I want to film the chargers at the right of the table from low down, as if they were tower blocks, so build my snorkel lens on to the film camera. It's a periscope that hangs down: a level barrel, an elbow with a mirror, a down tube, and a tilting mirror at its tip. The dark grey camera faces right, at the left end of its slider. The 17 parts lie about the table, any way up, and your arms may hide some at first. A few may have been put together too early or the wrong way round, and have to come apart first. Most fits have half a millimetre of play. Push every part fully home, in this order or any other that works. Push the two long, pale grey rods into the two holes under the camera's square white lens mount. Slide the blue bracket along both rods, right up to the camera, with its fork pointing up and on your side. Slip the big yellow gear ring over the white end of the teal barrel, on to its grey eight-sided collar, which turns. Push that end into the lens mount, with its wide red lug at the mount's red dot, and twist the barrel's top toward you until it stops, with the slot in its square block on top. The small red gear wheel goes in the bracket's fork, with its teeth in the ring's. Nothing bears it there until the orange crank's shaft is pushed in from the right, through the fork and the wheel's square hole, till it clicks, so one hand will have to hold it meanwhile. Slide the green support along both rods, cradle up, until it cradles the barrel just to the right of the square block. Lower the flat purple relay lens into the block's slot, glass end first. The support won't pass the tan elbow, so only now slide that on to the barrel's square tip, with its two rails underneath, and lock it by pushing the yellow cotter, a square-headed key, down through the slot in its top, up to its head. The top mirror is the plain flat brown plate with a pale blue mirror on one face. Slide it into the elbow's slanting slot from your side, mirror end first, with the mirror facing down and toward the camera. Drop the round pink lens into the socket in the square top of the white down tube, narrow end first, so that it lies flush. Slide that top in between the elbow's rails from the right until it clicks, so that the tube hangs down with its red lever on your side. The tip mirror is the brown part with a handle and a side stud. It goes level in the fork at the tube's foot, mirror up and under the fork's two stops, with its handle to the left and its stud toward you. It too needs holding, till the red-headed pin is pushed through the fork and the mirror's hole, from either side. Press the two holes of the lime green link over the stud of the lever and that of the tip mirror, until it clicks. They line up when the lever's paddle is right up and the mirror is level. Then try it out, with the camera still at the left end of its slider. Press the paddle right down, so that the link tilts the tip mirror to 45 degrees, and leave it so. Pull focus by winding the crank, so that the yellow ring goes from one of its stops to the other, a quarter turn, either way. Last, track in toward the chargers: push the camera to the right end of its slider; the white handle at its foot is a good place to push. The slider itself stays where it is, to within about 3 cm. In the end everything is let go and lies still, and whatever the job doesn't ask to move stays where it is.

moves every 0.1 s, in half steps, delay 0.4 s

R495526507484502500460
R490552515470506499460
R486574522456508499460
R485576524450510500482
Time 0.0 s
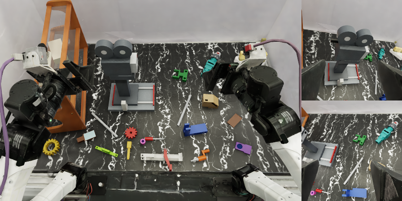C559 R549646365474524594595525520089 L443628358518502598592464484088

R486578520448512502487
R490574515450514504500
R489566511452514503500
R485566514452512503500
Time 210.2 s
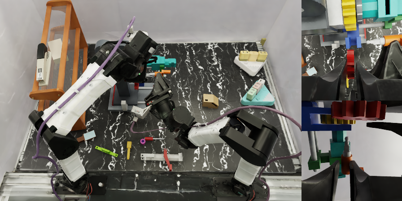C559 R499667378451476584502404473018 L482660373502574567600504493012

R500504500 L508476503507504493490
L508478503507504493490
L506480501507502493490
L504484502506500495490
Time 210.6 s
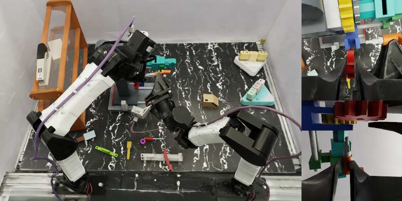C559 R499668379451477584501403474018 L482660374505574568599504488012

L504490502
hold
hold
hold
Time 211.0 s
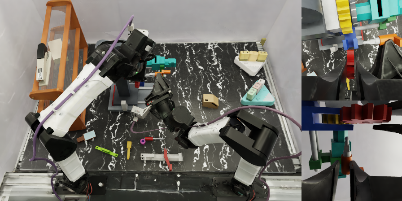C559 R499668379451477584501403474018 L483658374508572569599502486012

L500502504
L503506506
L501510508
L499512510
L499514510
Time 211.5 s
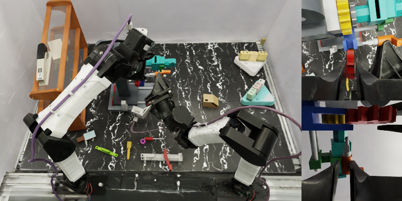C559 R499668379451477584501403474018 L483657374509571570599501486012

L499514510
L499512508
L497514508
L497514508
L495514509
L497516510496496502490
L501518510496490502490
L503518510496486502490
L505518511496480502490
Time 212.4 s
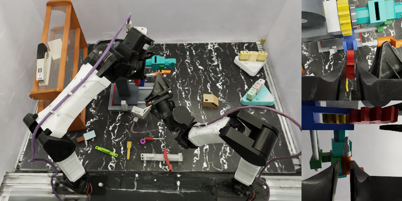C559 R499668379451477584501403474018 L483656375509570571599500487012

L501518510496480502490
L499518508496482502490
L496518502496486504490
L498516498496490504490
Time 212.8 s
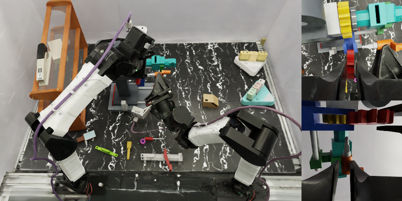C559 R499668379451477584501403474018 L484657376508570571599500489012

L498514496496494504490
L497514494496496504490
L498514496496496504490
L498514496496496504490
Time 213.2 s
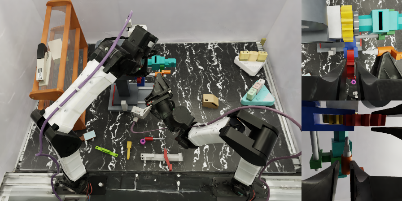C559 R499668379451477584501403474018 L484657378503570571600499496012

L498514496496498504490
L500512496
L500508498
L498508498
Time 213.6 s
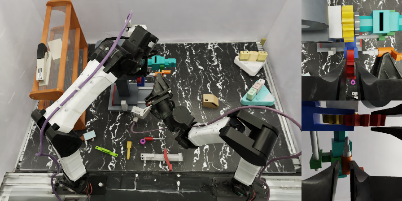C559 R499668379451477584501403474018 L484657378503570571600499497012

L498506500
hold
hold
hold
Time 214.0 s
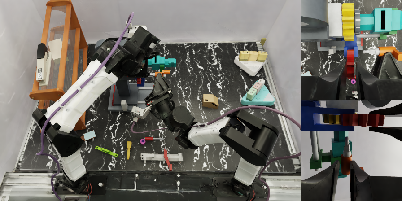C559 R499668379451477584501403474018 L484658377501571571600500498012

hold
hold
hold
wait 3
L499502506
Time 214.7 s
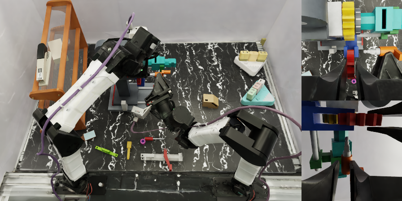C559 R499668379451477584501403474018 L484659377501571570600501498012

L499504512
L500506516
L502504520
L503506524
L503508526
L504508520
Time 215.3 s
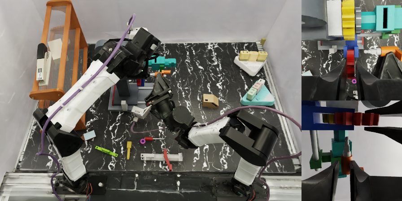C559 R499668379451477584501403474018 L484660377500572570600501498012

L504510516
L505508509
L503506508
L503506508
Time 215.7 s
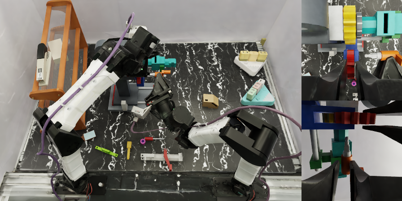C559 R499668379451477584501403474018 L483660380500571571600501499012

L505506508
L505506506
L504504504
hold
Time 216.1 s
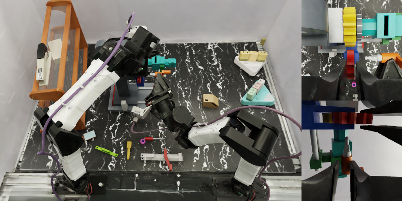C559 R499668379451477584501403474018 L483661380500571571600501499012

hold
hold
hold
hold
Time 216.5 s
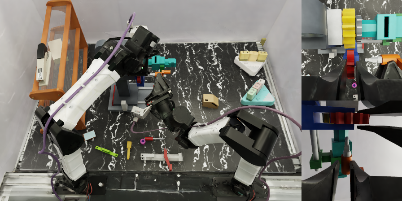C559 R499668379451477584501403474018 L484662381500571570600501498012

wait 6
L500498504
L499500506
L499502508
L499502510500498500490
L499504508
L499504508
L499500506
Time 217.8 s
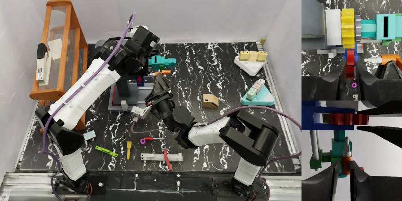C559 R499668379451477584501403474018 L484662381501571570600501498012

L498496504
L498494504
L498494502
L498494502
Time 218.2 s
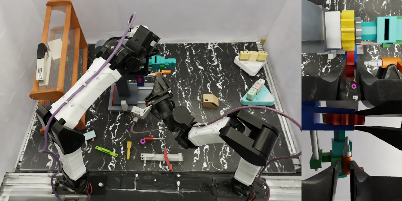C559 R499668379451477584501403474018 L484663382500572570600501498012

L498496502
hold
hold
hold
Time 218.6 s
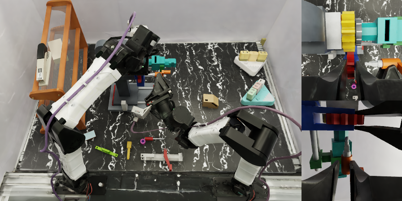C559 R499668379451477584501403474018 L484663383500572570600501499012

hold
R492500499
R486500498
R480500498500498500490
R476500499
R472496499500496502490
R470490499
R472486497501496506490
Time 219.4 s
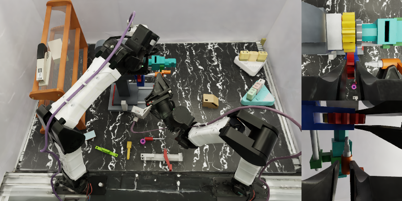C559 R499668379451477584500403474018 L484662383500571570600501499012

R475488497
R479490496
R481492496
R481490496
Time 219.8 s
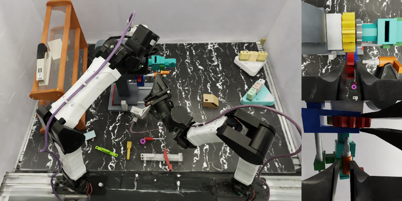C559 R498670379451478585499403475018 L484662383500571570600501499012

R481490496
R483492496
R490498499
R496502500
R498504502
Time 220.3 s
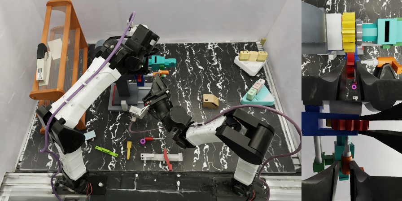C559 R497669379452478585500403475018 L484662383500571570600501499012

hold
hold
hold
R498502500
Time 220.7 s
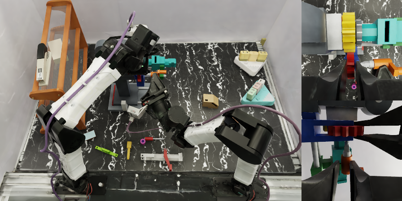C559 R495668379451477584502403474018 L484662383500571570600501499012

R494500501500498500490
R492500501
R490502501502496498490
R490502499
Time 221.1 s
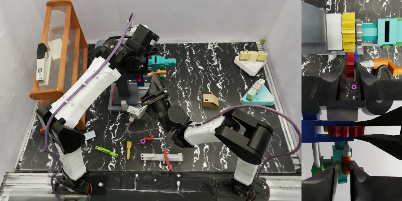C559 R495668379451477584502403475018 L484662383500571570600501499012

R490502499
R486498498
R481494494502500498490
R479496492
R475496491
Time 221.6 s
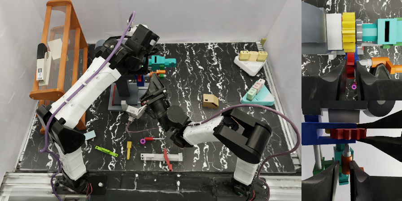C559 R494669379451477584502403475018 L484662383500571570600501499012

R481500494
R492500497
hold
hold
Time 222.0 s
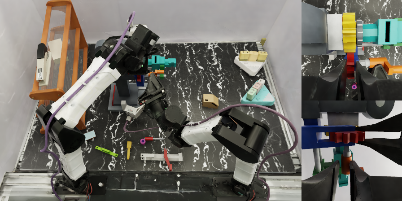C559 R492668379451477584503403475018 L483662383500571570600501499012

hold
hold
hold
hold
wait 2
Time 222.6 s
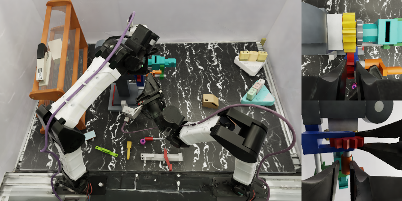C559 R491668379451477584502403475018 L483662383500571570600501499012

L500500500500500500526
L498500500500500500526
L498500500500500500524
hold
